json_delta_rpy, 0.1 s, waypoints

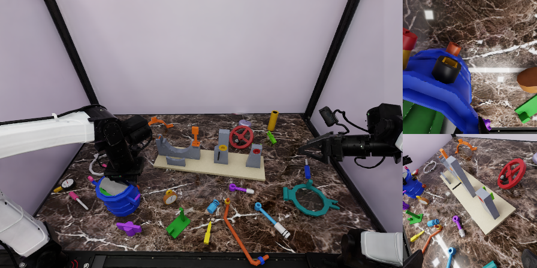R 263 -329 214, 45 76 -46, 68 -63 -38, 95. L 201 213 113, 2 -2 -100, 3 -100 2, 13. Camera -173 -25 634, 76 3 -65, 2 -100 -2

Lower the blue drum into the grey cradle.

{"right": {"position": {"x": -0.4, "y": 0.6, "z": 0.5}, "rotation": {"roll": 0.0, "pitch": -0.2, "yaw": 0.3}}, "left": {"position": {"x": -5.7, "y": 0.8, "z": 9.9}, "rotation": {"roll": -0.3, "pitch": 0.6, "yaw": 0.2}, "grip": 0.00}}
